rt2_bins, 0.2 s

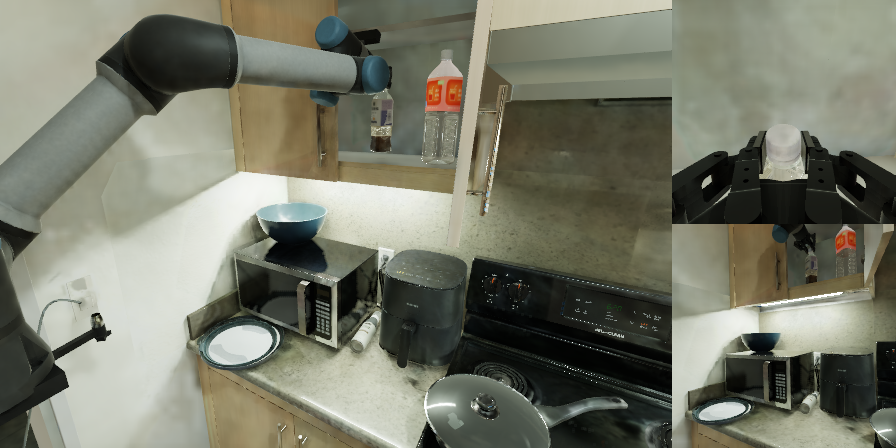R 970 -156 884, 94 -9 -34, -9 -100 0, 29. Camera -77 -604 788, 82 48 -30, 51 -86 0

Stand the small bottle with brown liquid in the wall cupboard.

0 133 128 122 128 128 128 254
